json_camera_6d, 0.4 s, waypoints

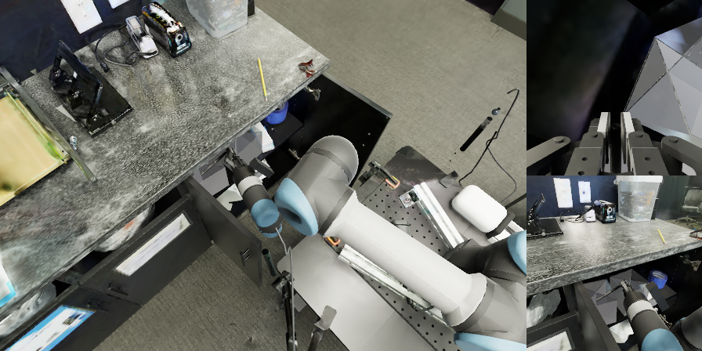R -109 -77 1152, -41 -67 61, 56 35 75, 9. Camera 1231, 0 -45 -89
{"arm": {"position": [-0.109, -0.077, 1.152], "rotation": [0.722, -0.652, -0.233, 0.557, 0.347, 0.754], "gripper": 0.009}}

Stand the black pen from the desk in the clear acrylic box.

{"arm": {"position": [-0.158, -0.061, 1.157], "rotation": [0.405, -0.727, -0.555, 0.653, -0.194, 0.732], "gripper": 0.000}}
